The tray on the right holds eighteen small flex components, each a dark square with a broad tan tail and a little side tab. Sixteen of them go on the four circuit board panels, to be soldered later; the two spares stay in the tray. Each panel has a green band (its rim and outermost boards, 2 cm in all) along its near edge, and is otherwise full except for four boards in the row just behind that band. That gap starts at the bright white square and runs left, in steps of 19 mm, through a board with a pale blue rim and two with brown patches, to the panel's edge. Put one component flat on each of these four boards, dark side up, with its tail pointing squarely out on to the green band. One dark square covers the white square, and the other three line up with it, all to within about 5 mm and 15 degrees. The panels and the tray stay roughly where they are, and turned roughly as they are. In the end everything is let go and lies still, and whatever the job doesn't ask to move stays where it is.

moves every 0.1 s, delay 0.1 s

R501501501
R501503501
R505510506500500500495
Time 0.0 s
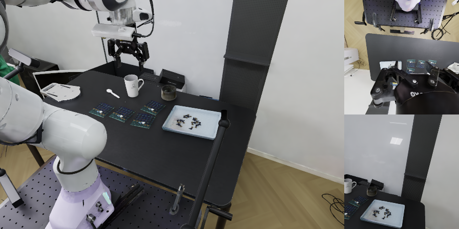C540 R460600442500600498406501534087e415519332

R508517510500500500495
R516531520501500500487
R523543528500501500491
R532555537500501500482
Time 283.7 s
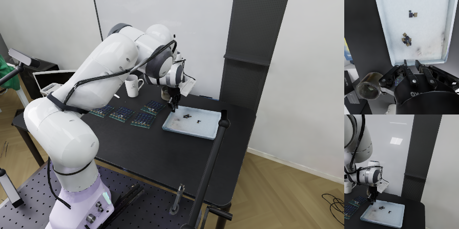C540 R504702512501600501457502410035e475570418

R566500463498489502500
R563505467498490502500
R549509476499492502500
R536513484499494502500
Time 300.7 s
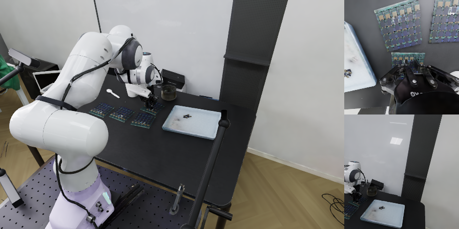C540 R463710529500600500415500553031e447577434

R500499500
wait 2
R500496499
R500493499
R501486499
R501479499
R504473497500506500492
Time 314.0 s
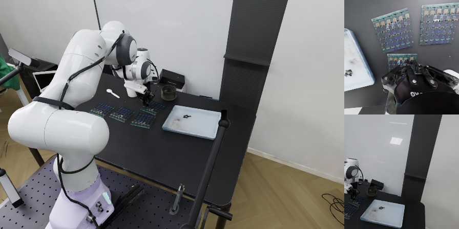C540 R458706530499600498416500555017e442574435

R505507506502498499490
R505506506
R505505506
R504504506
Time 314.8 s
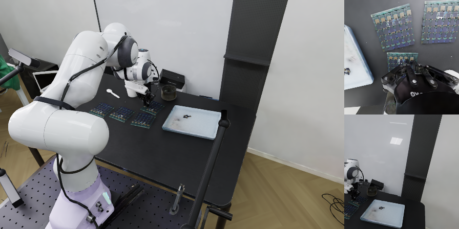C540 R459707531499600499415500553017e443576435

hold
hold
hold
hold
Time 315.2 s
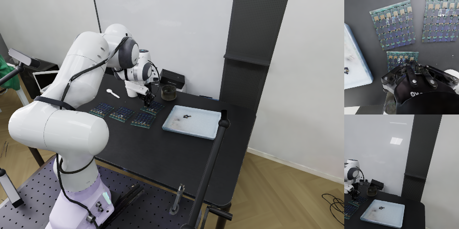C540 R459708532499600500415500553017e443576435

hold
hold
R499502499e499500500
R499506500e499503501
R499508500e499505502
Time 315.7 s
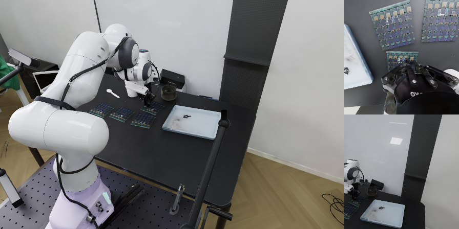C540 R459708532499600500415500553017e443577435

R499507500e499505501
R500505501
R500503502
R500501502
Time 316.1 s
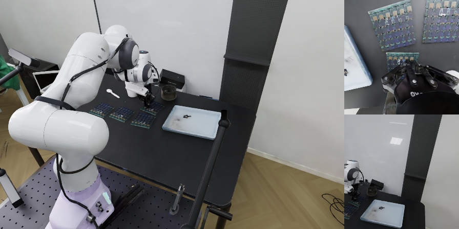C540 R459709532499600499415500553017e443577435

hold
hold
hold
hold
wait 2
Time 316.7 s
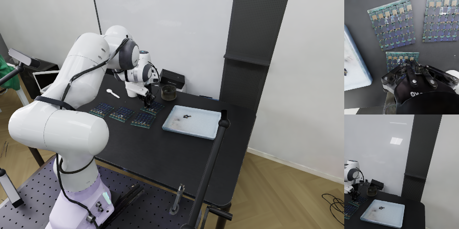C540 R459710532499600500415500553017e443578435

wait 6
Re499499500
Re499498500
R501500499e499498500
Re499498500
hold
hold
hold
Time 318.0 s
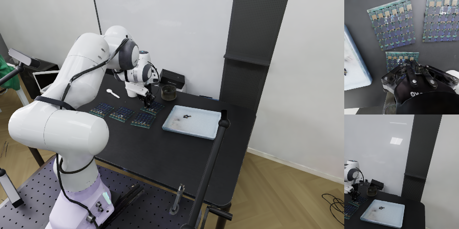C540 R459710532500600500415500553017e443578435

hold
hold
R499500499500501500518
R499500499500501500518
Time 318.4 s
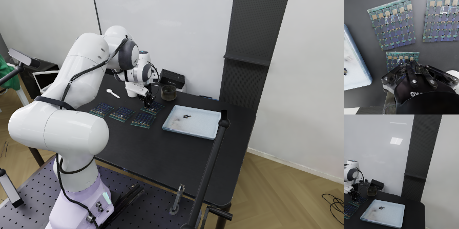C540 R459710532500600499415500553017e443578435

R499500499500501500518
R499500499500500501510
hold
hold
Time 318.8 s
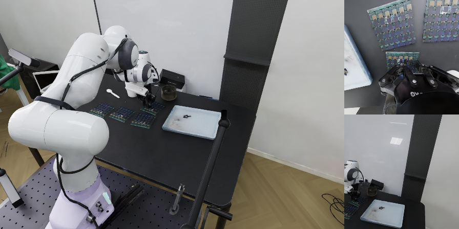C540 R459710532500600499415501553035e443578435

hold
R500501500e501500500
R500502501e501502500
R500503501e500503501
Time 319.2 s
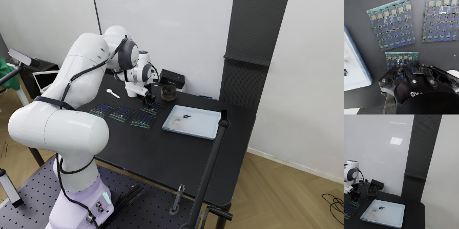C540 R459710532500600499416500554035e443578436

R500503501e500503501
R500502502
R500501502
R500501503
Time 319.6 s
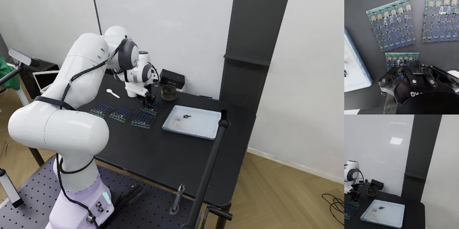C540 R459710532499600499416500554035e443578436

R501501503
R501501503
R501501502
hold
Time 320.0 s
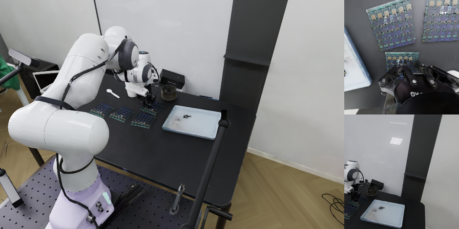C540 R459710533499600500415500553035e443579436

hold
R500500500500501499481
R500500500500501499481
R499500499500501500484
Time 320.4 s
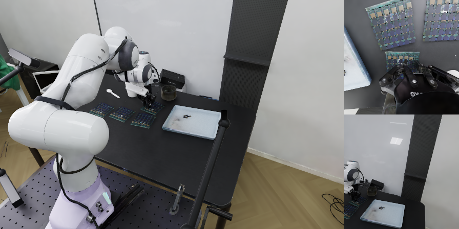C540 R459710533500600500415500553027e443579436

R498500498500501500494
R498501498
R499501498
R499500498
R499500498
R499500498
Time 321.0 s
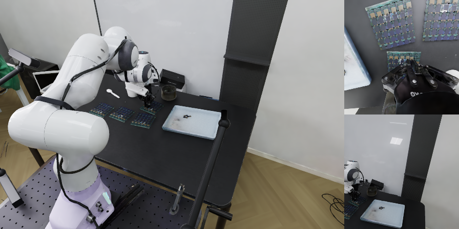C540 R459710533500600500415500553015e443579436

R499500498
hold
hold
hold
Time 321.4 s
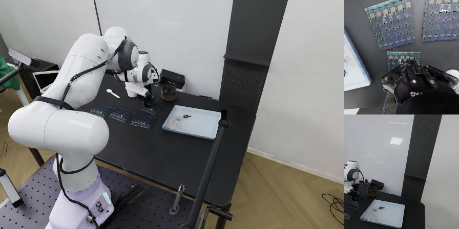C540 R459710533500600500416500554015e443579436

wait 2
R500500498500499500519
R500499498500499500519
R500499499500499500516
R501499499500500500506
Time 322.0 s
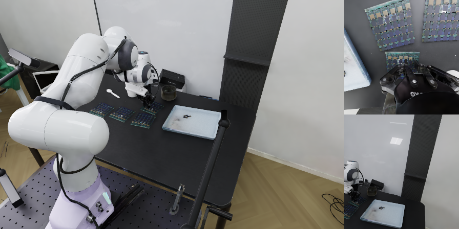C540 R458711533500600500416500554031e442579436

R503498500
R503498501
R503498501
R502498501
R502498501
R502498501
R501498501
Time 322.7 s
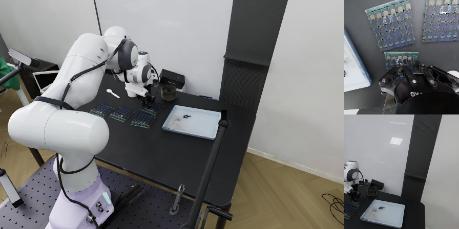C540 R459711532500600500416500554035e442579436

R501498501
hold
R499499501
R499499501
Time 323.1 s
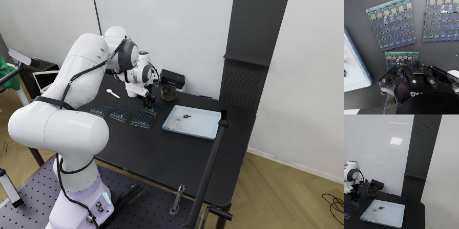C540 R459710532500600500416500554035e443579436

R499499501
R499499501
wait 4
R498500500500499500485
R499500500500499500485
R499500500500499500488
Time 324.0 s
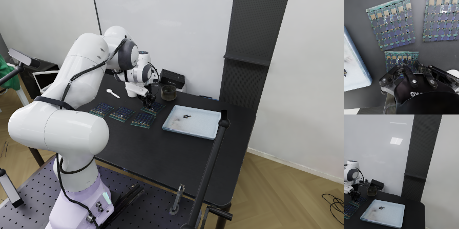C540 R459710533500600500416500554026e443578436

hold
hold
hold
R500499500500500500515
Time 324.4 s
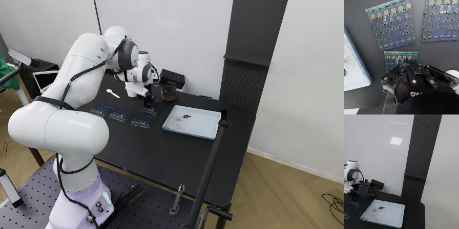C540 R459710533500600500416500554019e443578436

R500499500500500500515
R500499500500500500512
hold
hold
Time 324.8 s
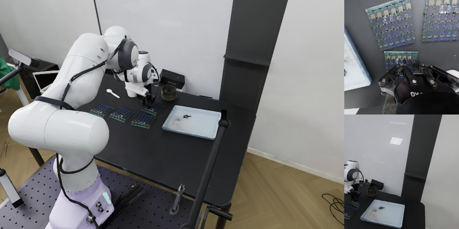C540 R459710533500600500415500553035e443578436

hold
R501496499
R501493499
R501487499
R501482499
R505479496499495500485
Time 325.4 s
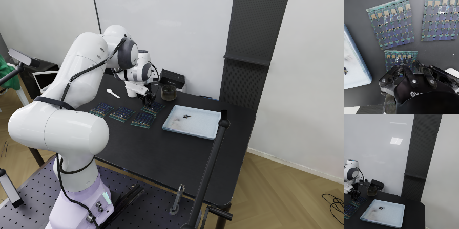C540 R459708533500600501415499553035e443577435

R510477493499490500485
R523480487498477500489
R534484482498466500500
R546490477497454501500
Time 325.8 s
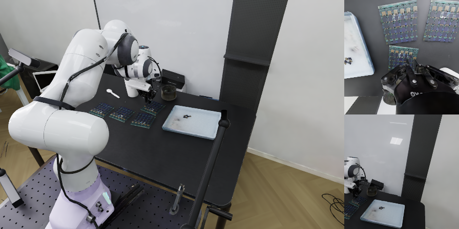C540 R462702533501600502408500540020e445573433

R554495475497446501500
R557498474498441501500
R558499475498439501500
R557499475498437501500
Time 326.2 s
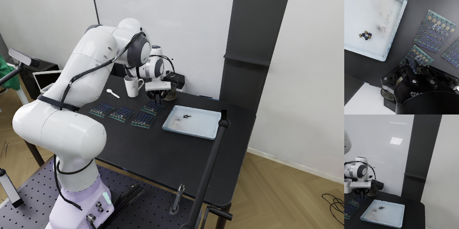C540 R479700526501600501401501486020e455570429

R556499477498437501500
R555499478498437501500
R556501479499437501500
R557505480499437502500
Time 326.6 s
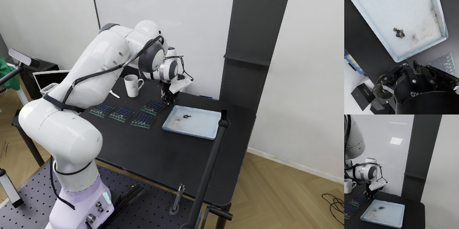C540 R497699519502600500431501428020e467570423

R557509480499437502500
R555514483499440502500
R554518486499444502500
R544521492500455502500
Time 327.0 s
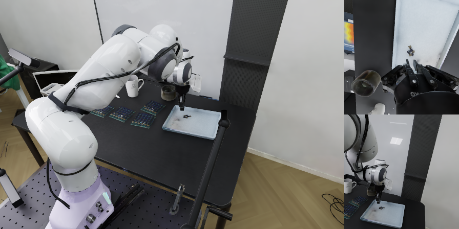C540 R514699511502600499490500400020e477571416

R535522496500465502500
R522521501500478502500
R513518504500488502500
R507515505500495501500
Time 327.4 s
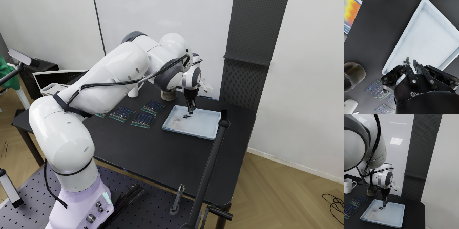C540 R523703507501600500526500404020e483576413

R505513505
R505511504
R506510504
R506510504
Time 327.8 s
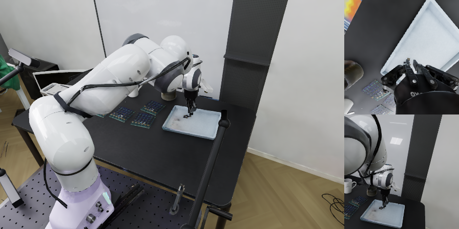C540 R523704507501600500530500405020e483578413

R506509504
R506509503
R505509503
R505508503
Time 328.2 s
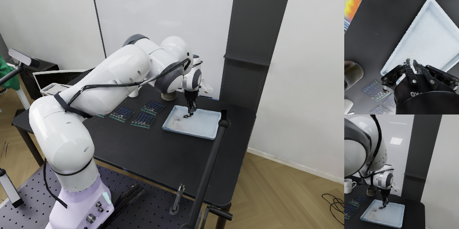C540 R524705508501600500530500405020e483579413

R504505503
R503502503
R501499502
R500498501
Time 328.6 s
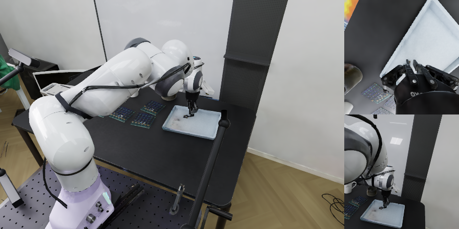C540 R525707508500600500529500404020e484582414

R499498500
R499498499
R499499498
R499499498
R499499498
R499499498
R499499498
R499499498
R499503498500501501500e500501501
R498511499500504501500e499507502
R497515499500505501500e499510503
R498514499500505500500e499509503
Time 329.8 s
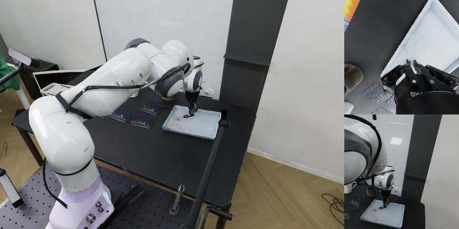C540 R525707508500600500529500404020e483582414

R499511501500504500500
R501506503501503499500
R502504504
R503503504
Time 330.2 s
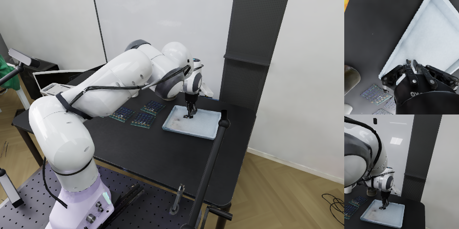C540 R524710507499600499527499404020e484583414

R503503504
R503503504
R503503504
R502502504
